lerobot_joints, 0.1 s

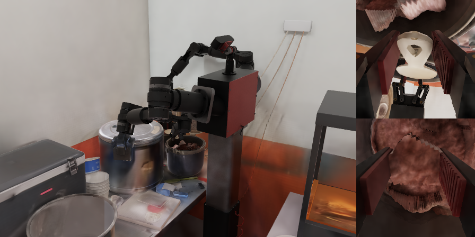R joints 2 63 119 56 -27 38 44, 564 -289 168, 4 -4 -100, -43 -90 2, 42. L joints 14 90 9 -101 -15 76 66, 340 -118 232, 55 -48 -69, 56 82 -13, 31. Camera -763 1386 1045, 55 -76 -34, -81 -59 0
{"right_j1.pos": 2.3, "right_j2.pos": 62.7, "right_j3.pos": 119.3, "right_j4.pos": 55.6, "right_j5.pos": -26.7, "right_j6.pos": 37.6, "right_j7.pos": 44.1, "right_grip.pos": 49, "left_j1.pos": 13.6, "left_j2.pos": 90.4, "left_j3.pos": 9.3, "left_j4.pos": -101.4, "left_j5.pos": -15.4, "left_j6.pos": 75.8, "left_j7.pos": 66.4, "left_grip.pos": 36}

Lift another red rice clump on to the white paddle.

{"right_j1.pos": 4.1, "right_j2.pos": 62.7, "right_j3.pos": 118.6, "right_j4.pos": 56.3, "right_j5.pos": -26.8, "right_j6.pos": 38.6, "right_j7.pos": 45.4, "right_grip.pos": 51, "left_j1.pos": 14.3, "left_j2.pos": 90.4, "left_j3.pos": 8.7, "left_j4.pos": -101.2, "left_j5.pos": -15.0, "left_j6.pos": 76.0, "left_j7.pos": 67.1, "left_grip.pos": 0}
